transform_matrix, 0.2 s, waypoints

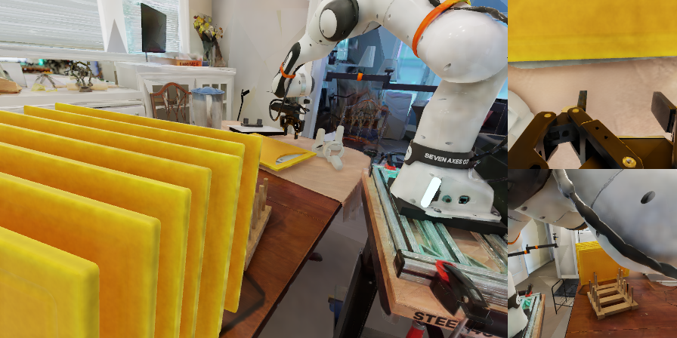R 425 -584 66, -5 -9 -100, 88 -47 -1, 66. Camera 258 657 420, 25 -88 -41, -95 -30 7
matrix: 0.466 0.883 -0.051 0.425 0.879 -0.469 -0.085 -0.584 -0.099 -0.005 -0.995 0.066; gripper: 0.066

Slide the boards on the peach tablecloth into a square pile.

matrix: 0.463 0.885 -0.054 0.424 0.880 -0.466 -0.091 -0.584 -0.106 -0.005 -0.994 0.041
